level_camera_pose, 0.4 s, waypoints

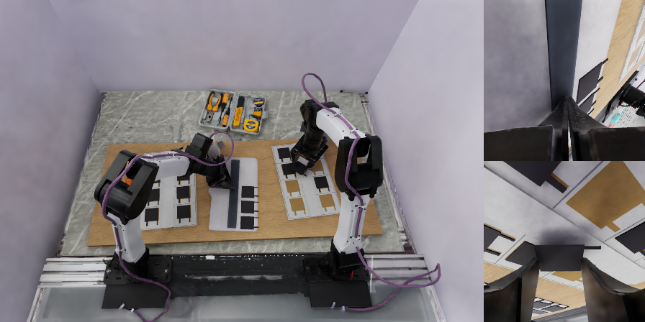R 231 914 517, 1 100 -7, 78 -6 -62, 43. L -14 932 444, 71 70 9, 70 -72 5, 0. Camera 964, 2 86 50, 100 -2 0
R558729379501600493578494438043 L497733361571570509570428505000

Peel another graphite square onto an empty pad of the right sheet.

R570723384499600501557501418033 L495735360568572508572431508000
